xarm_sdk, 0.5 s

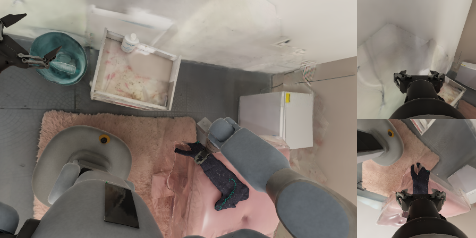R 287 -374 284, -28 -46 -84, 86 -51 -1, 102. L 418 323 403, 91 -29 -30, -30 -96 2, 103. Camera 268 131 1025, 14 -39 -91, 39 -83 41
right.set_servo_cartesian([286.7, -374.4, 283.9, -179.3, 32.4, 59.7])
right.set_gripper_position(840)
left.set_servo_cartesian([418.0, 323.4, 402.5, 176.8, -72.7, -14.1])
left.set_gripper_position(850)

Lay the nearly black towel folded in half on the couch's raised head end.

right.set_servo_cartesian([286.8, -384.2, 245.8, -180.2, 37.2, 58.7])
right.set_gripper_position(848)
